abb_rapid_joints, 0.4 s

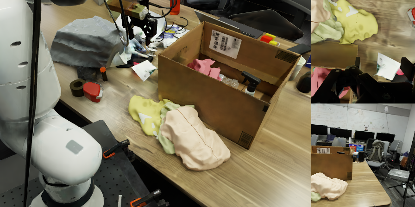R joints 28 2 15 -119 -1 121 15, 405 371 336, -2 0 -100, -47 88 1, 71. Camera 41 -386 845, 35 61 -71, 87 -50 0
MoveAbsJ [27.7,2.5,15.0,-119.3,-1.4,120.6,14.8], vmax, fine, tool0;
g_MoveTo 71.2;

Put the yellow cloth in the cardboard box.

MoveAbsJ [30.0,-0.6,17.3,-128.5,-1.3,127.1,8.8], vmax, fine, tool0;
g_MoveTo 71.3;
